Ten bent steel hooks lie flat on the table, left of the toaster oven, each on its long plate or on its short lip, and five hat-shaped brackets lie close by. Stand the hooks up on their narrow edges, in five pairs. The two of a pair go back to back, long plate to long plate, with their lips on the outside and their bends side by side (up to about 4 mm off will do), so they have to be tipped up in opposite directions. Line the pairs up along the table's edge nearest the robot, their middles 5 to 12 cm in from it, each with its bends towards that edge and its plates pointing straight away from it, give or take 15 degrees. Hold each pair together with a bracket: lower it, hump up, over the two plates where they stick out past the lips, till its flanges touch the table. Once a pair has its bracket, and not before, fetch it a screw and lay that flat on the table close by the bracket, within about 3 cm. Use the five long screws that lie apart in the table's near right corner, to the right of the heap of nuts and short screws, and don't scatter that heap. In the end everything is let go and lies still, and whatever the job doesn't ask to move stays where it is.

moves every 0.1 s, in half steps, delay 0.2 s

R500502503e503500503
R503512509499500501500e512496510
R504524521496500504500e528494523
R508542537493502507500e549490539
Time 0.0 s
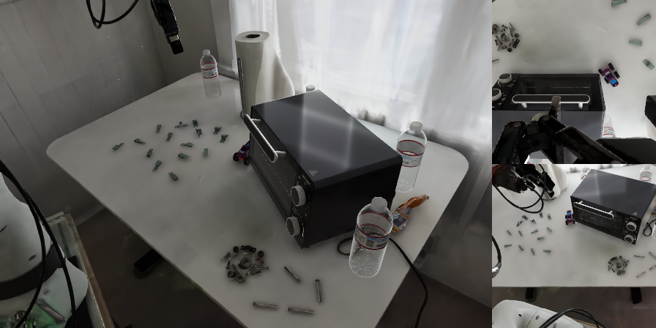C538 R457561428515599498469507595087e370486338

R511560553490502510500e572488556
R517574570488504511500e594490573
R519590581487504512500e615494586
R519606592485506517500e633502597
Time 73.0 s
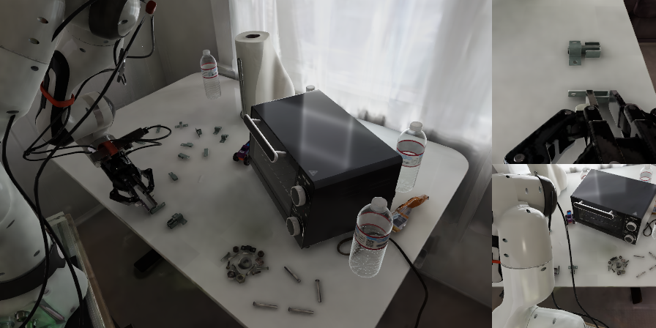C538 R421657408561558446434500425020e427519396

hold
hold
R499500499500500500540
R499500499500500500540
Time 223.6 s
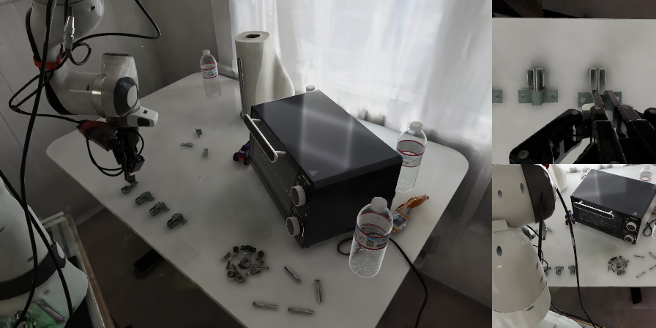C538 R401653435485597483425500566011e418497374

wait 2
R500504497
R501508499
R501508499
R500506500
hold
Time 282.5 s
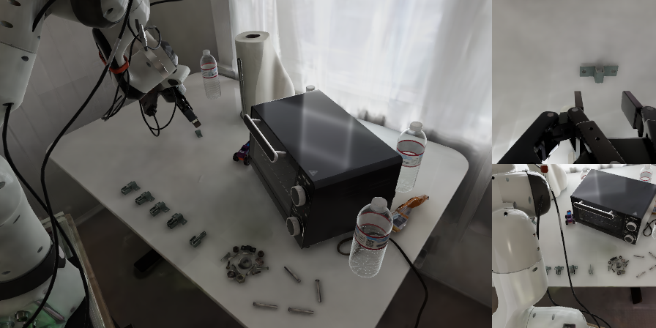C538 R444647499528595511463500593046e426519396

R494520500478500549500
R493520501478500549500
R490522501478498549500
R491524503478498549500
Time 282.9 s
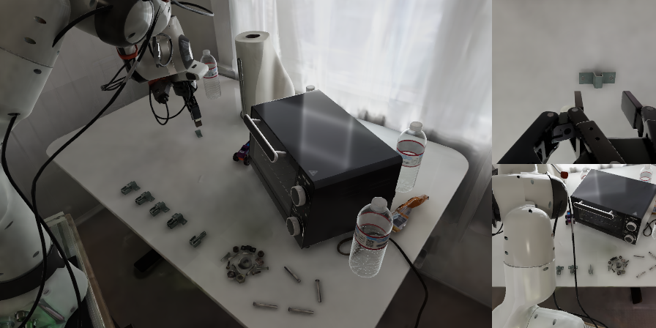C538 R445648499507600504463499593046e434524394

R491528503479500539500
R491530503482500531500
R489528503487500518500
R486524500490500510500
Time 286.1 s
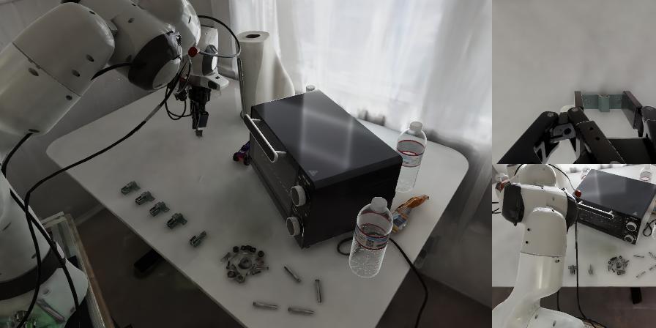C538 R443657498478597488462502592046e441541398

R503508509
R503506506
R503504503
hold
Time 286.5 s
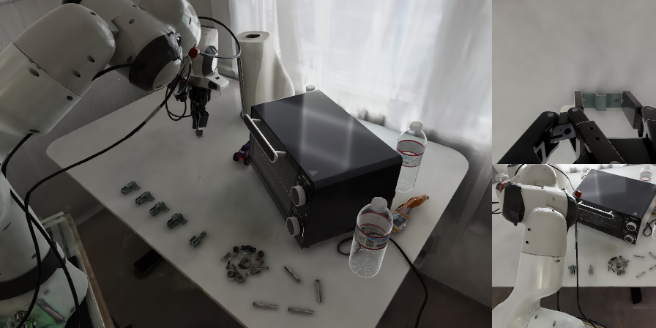C538 R443657499478597490462501593046e441542398

hold
hold
hold
hold
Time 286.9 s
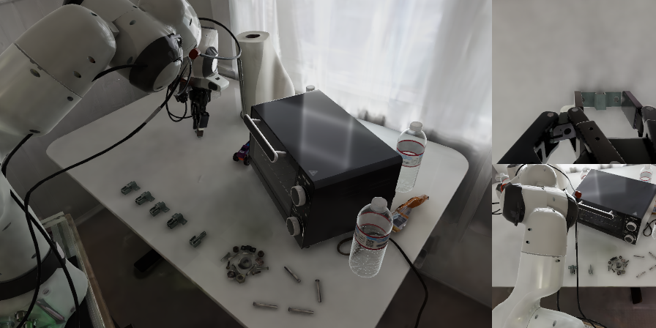C538 R443658500478597490462501592046e441542398

R499498499500500500460
R499498499500500500460
R499498499500500500460
R499498499500500500466
R499498499500500500475
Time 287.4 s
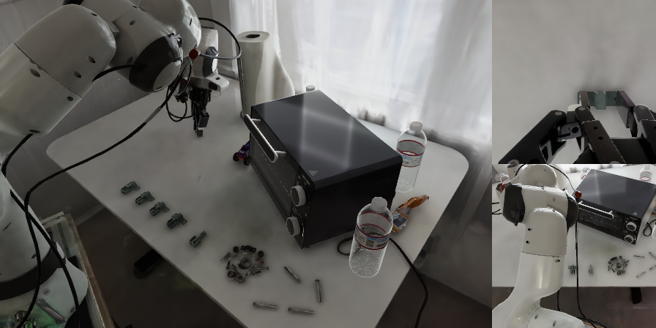C538 R443658500478597490462501592030e441542398

R499498499500500500484
R499498499500500500490
R499498499500500500490
R499498499500500500490
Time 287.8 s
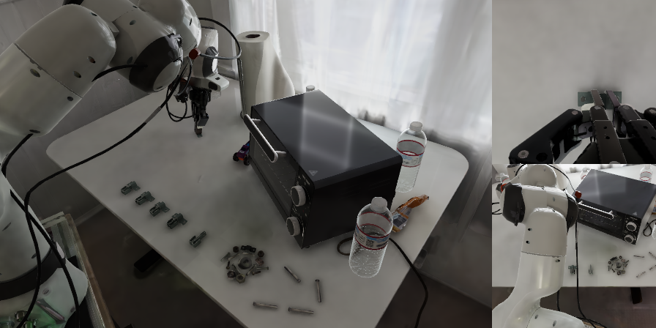C538 R443658500478597491462500592010e441542398

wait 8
R500494497
R500488497
R502470487
R503454477500498500490
R508446448499494499490
R510444421497492500490
R511450407497490500490
R511462396499488499490
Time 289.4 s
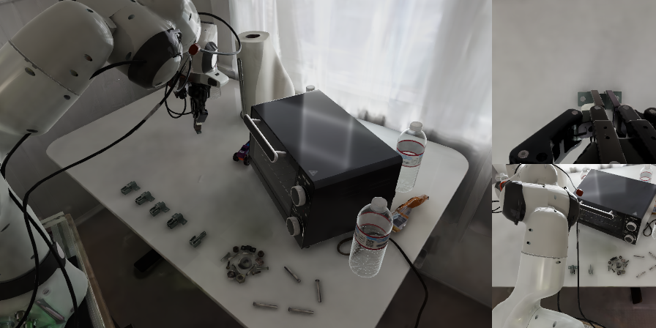C538 R444653498478597491462500592010e442538395

R511472390500484500490
R509478387501482499490
R505484412501484499490
R506484414501484499490
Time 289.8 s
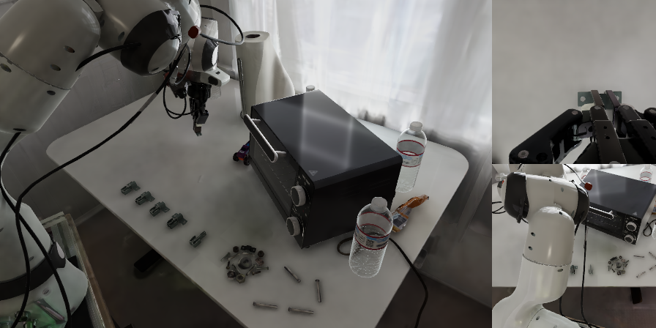C538 R446648485479597489459501591010e445529387

R508482412501484499490
R508482404503482500490
R509482425504486499490
R510482421504486499490
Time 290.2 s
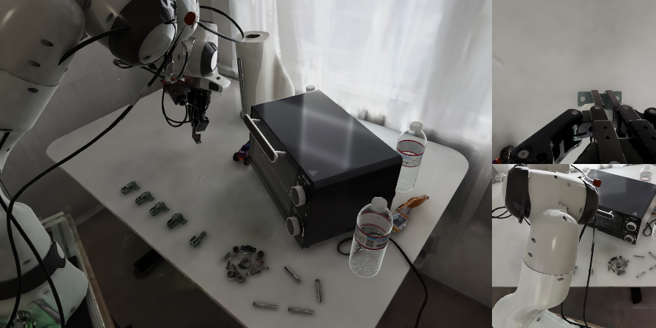C538 R446647473479597488455502589010e446522379

R512482417504484499490
R512482408503482497490
R512482428503486497490
R513482427503486497490
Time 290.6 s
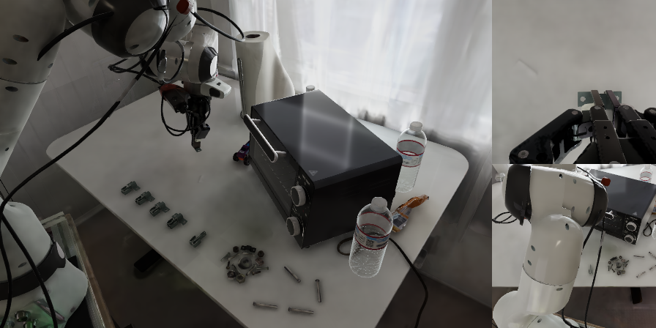C538 R448647461479597487451501587010e445516372

R513482424504484499490
R514482413504482499490
R513484432504486499490
R515484428504486499490
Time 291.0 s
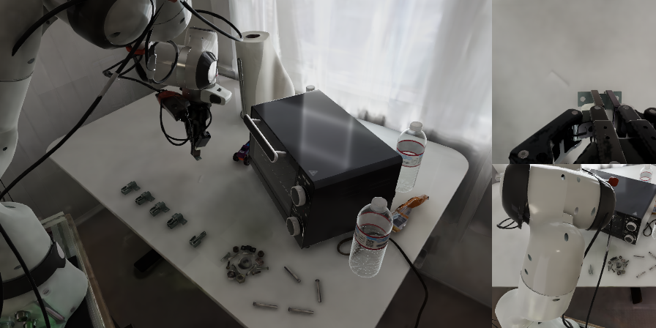C538 R449646448480597486446501584010e444511364

R515484425504484499490
R516484416504482499490
R514484437504486499490
R516486432503486497490
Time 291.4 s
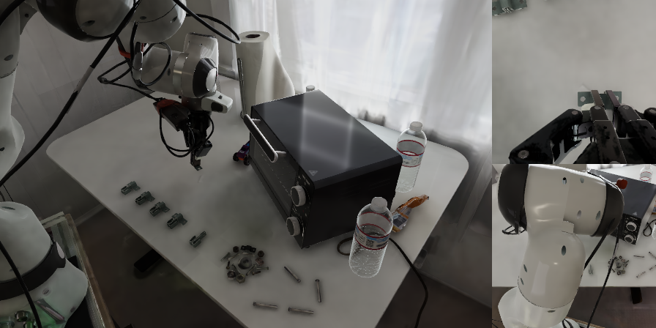C538 R450646438480597485443501582010e442507359

R516486430504486499490
R516486418504484499490e459460457
R516486438506486497490
R519488435506486497490
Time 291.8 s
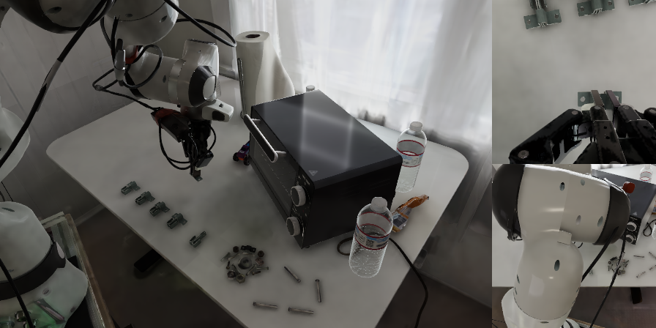C538 R451647426481597484439501579010e439503353

R520490431504484496490
R523490420504482496490
R523490440504484496490
R524490436504484496490
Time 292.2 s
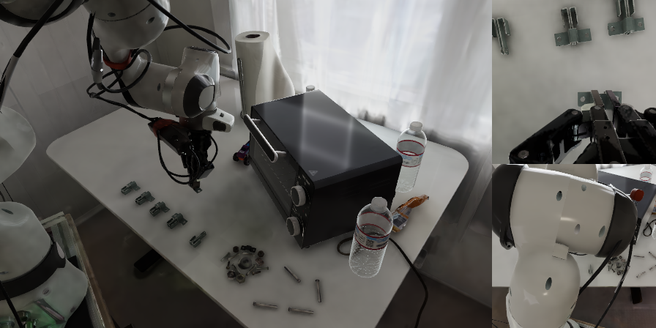C538 R452647415480597483436500577010e435500348

R526492431503484494490
R527494421503482494490
R526492440503486494490
R527496441503484494490
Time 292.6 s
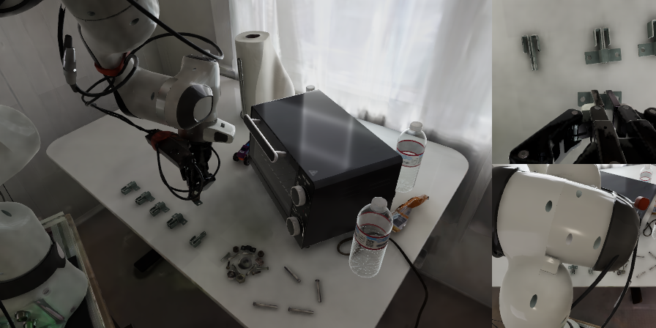C538 R453648402481597482432500574010e431496344

R527498447503484494490
R527500447504484496490
R527502453504486496490
R528500460504486496490
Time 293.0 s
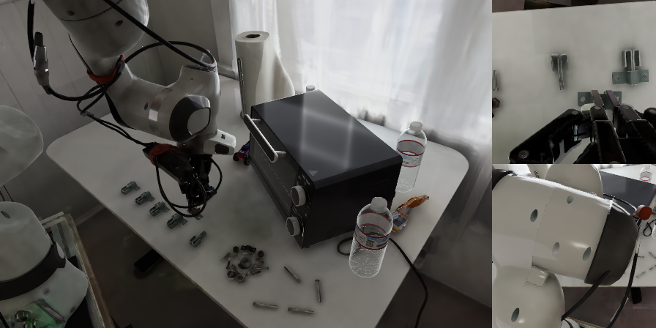C538 R454649392482597481430500571010e427494341

R529498475504488496490
R527500482503490494490
R529500487503490494490
R529502489503490494490
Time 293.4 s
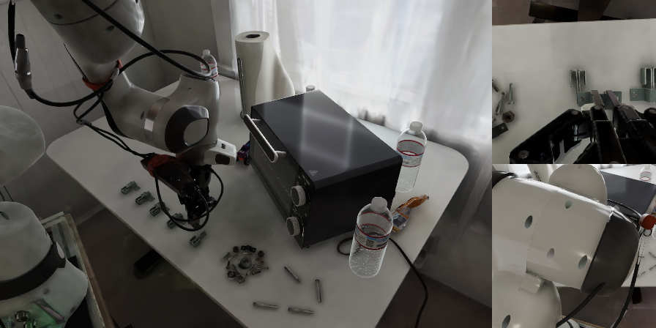C538 R454651387482596481428500570010e426494340

R527504491504490496490
R527504494504490496490
R526504498504492496490
R524504505506492497490
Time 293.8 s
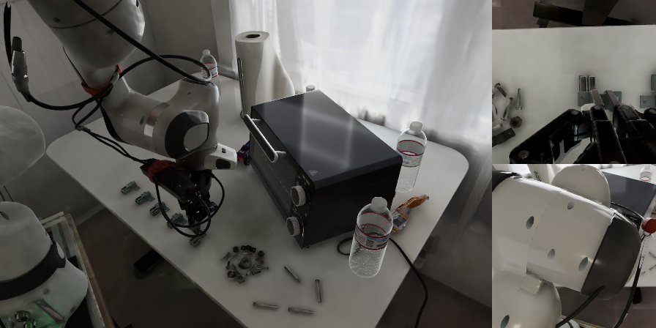C538 R455652383483596480427501568010e427494339

R522504509506492497490
R521502513506492497490
R519500517506494497490
R518500519506494497490
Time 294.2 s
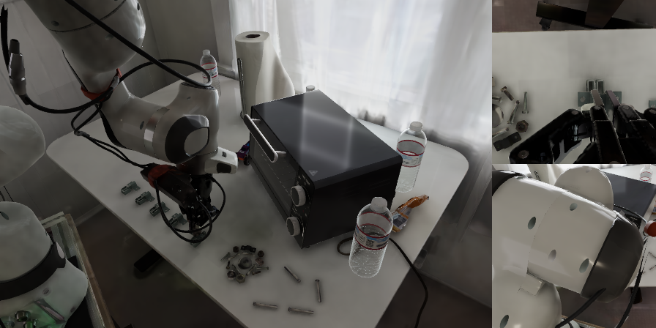C538 R455653381484597480426501568010e427494339

R518498519504494499490
R519498517504494499490
R518498516504494499490
R518498513
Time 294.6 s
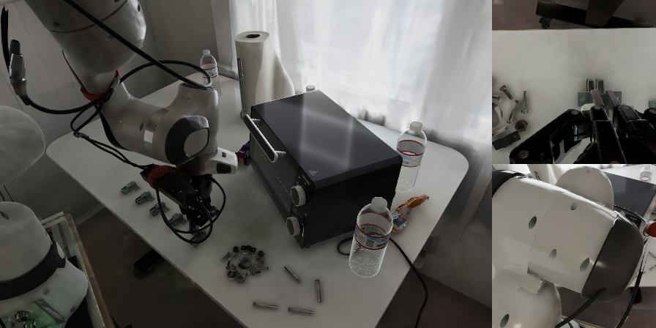C538 R455653382484597481426501567010e427494339

R513498507
R507500504
hold
hold
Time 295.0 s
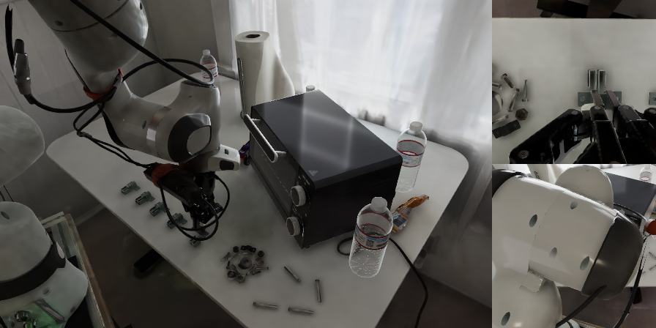C538 R458653383485597482425501566010e427494339

hold
hold
hold
hold
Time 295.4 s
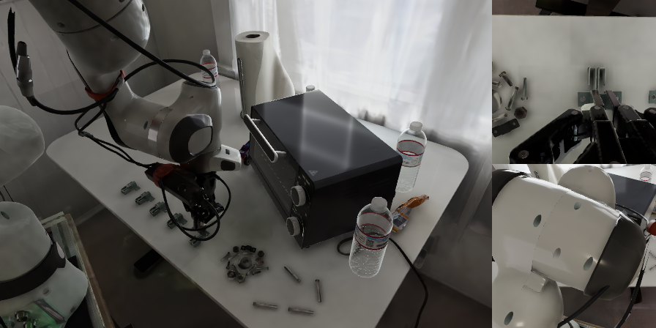C538 R458653384485597482424500565010e428495339

R500496497
R500494497
R500486506
R500478514
R499472542
R500466561
R500470552
R498488562
R496504562494506500490
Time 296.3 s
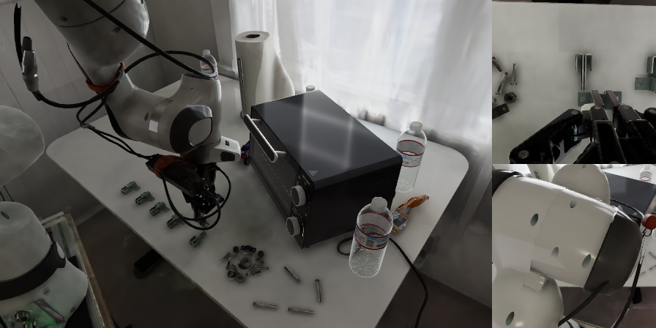C538 R458650390485598484424499565010e428494340

R493514565496508501490
R494520558497508503490
R497526544497506503490
R501530530497506503490
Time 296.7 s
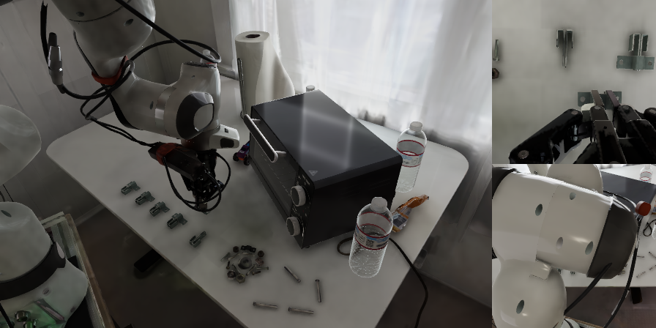C538 R458650400486598483423500564010e430496343

R499530520496506501490
R498528516496506501490
R498524513496506501490
R498520513497506500490
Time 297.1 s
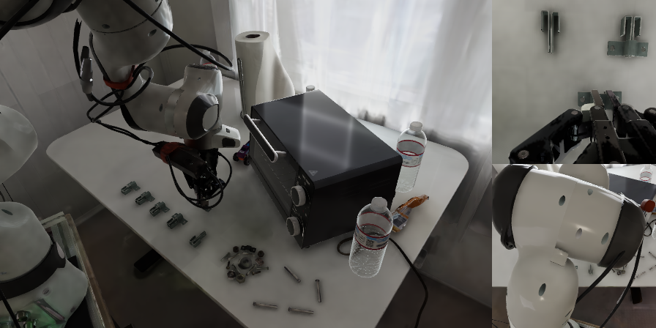C538 R457654405485597483423499564010e437500345

R500514508496506498490
R500514506496506498490
R500514503496506498490
R501512501496506498490
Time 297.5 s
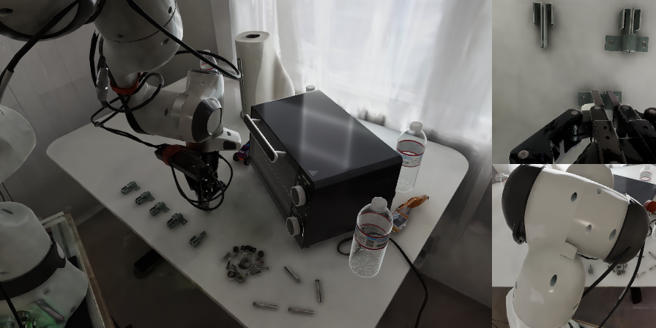C538 R457656406485597483423499564010e440503346

R500508500496506498490
R500504500497506500490
R500502500497506497490
R500502500497506497490
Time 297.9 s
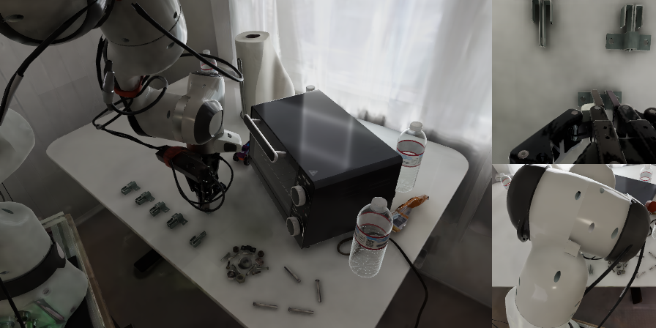C538 R457658406484597483423499564010e441504346

R500502500497506497540
R497502500497504500540
R497500500497502500540
R500500500499502501533
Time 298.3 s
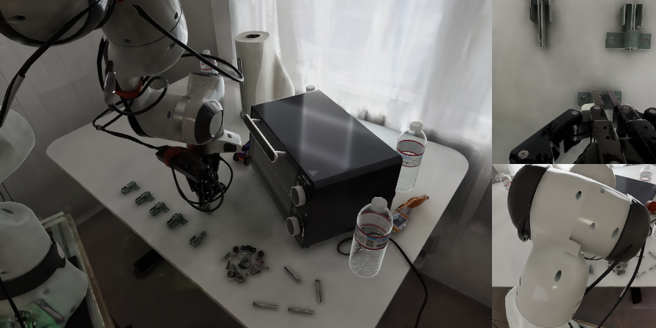C538 R457658406485597483424500565015e441504346

R500500500500500500524
R500500500500500500516
R500500500500500500507
hold
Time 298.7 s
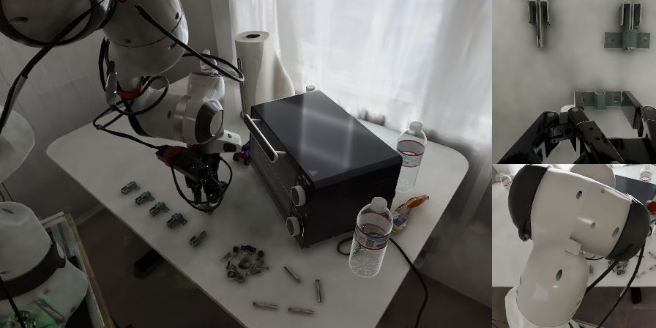C538 R457658406485597482425500566049e442504346

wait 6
R500496500
R500494500
R500486500
R499476499
R497462489
R496448476499500501500
R496446443496500504500
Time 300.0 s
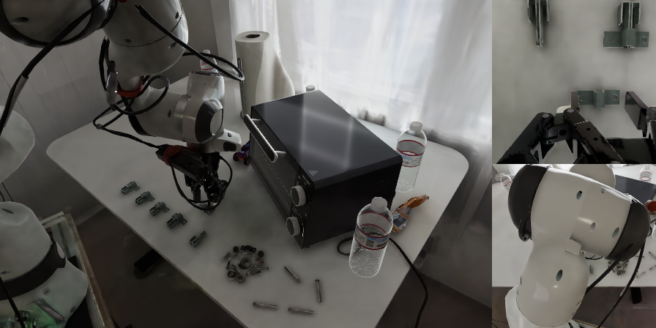C538 R457657407485597482425501566053e441504346

R489448413494498506500
R486458401491496505500
R483476392491496505500
R481490399493496504500
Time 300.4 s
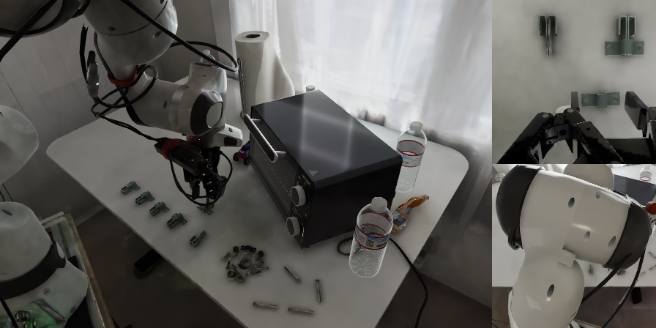C538 R458651403482597481426500567053e437500343

R481498410494496506500
R484500425496496504500
R486500439498496504500
R488498453
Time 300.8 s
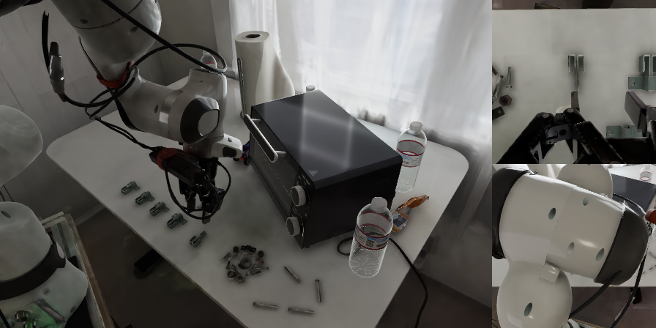C538 R456651389480595476426501567053e431496340

R493500460
R492502466500496503500
R495504469
R495508469
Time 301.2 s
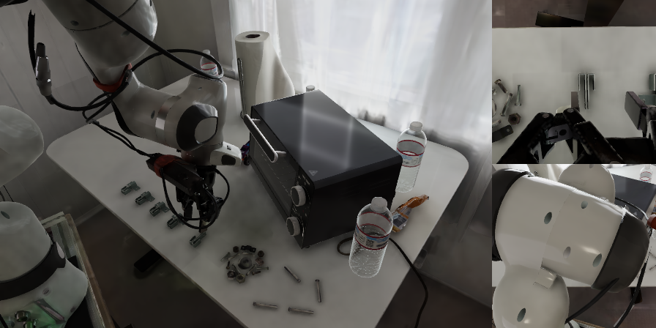C538 R455651384478594475426501567053e430496339

R495508469
R495508472
R495508480
R498508486
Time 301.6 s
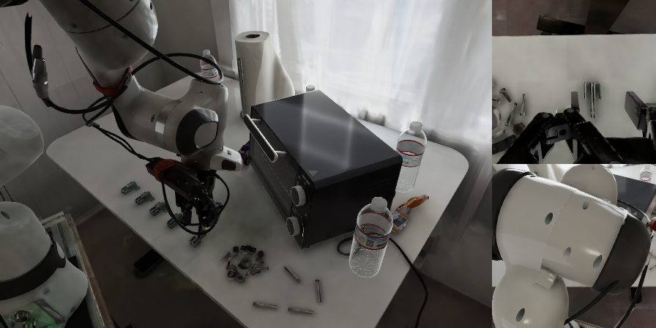C538 R455652381477594474426501567053e430496339

R497506491
R497504494
R496504498
R496504498
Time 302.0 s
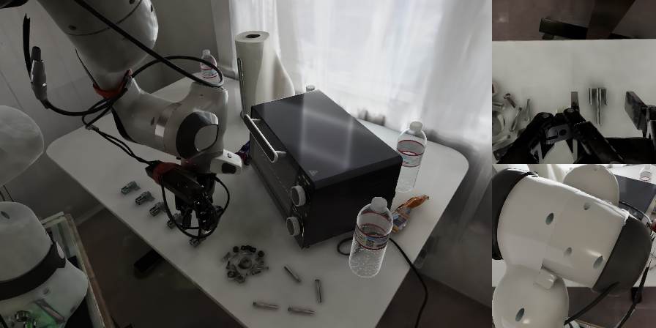C538 R455653379478594473426502567053e430496338

R496504498
R497504497
hold
R502498496
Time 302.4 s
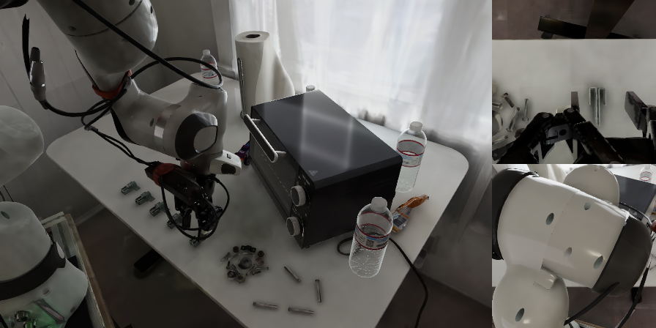C538 R454653380478594474425500566053e430496338

R502496496
R503496497
R502496496
hold
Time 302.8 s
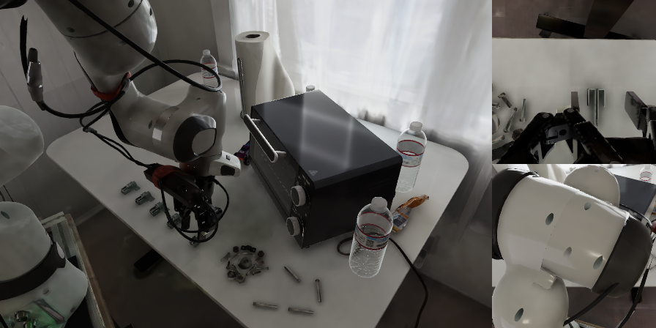C538 R454654379478594475424499566053e430496338

hold
hold
hold
hold
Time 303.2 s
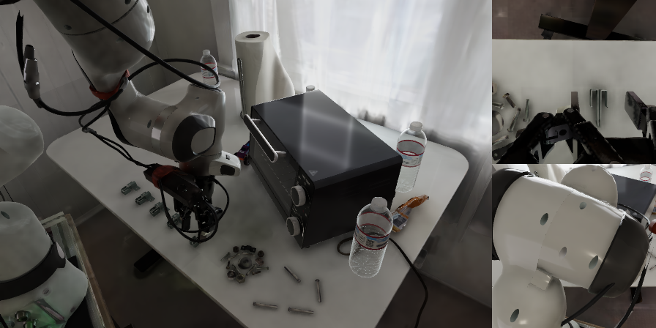C538 R454653379479594475424501565053e429495339

R498500504
R498508504
R498514504
R498520504
R498522504
R497526506
R497530508
R498532510
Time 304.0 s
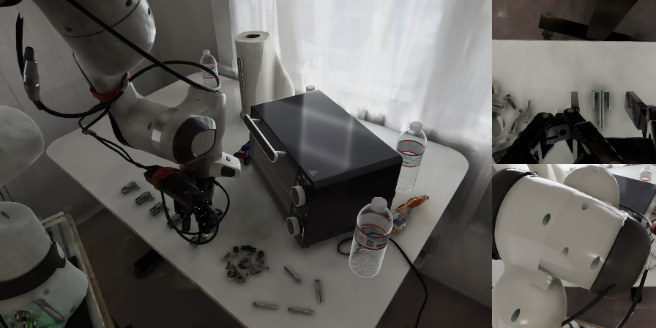C538 R454654378479594475424500565053e430496338

R498528510
R501522513
R504516513
R505514511496504498500
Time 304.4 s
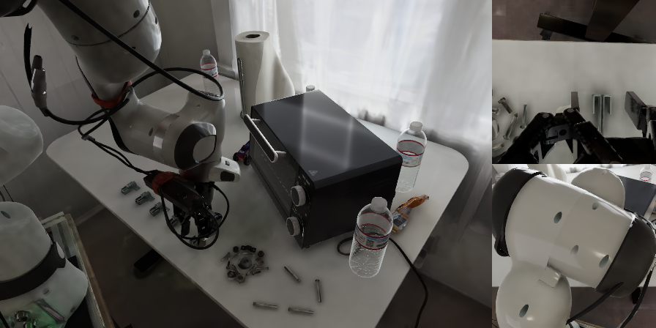C538 R453657378478594475424499564053e432497338

R507512510496504498500
R507512510496504498500
R504510507
R501508504
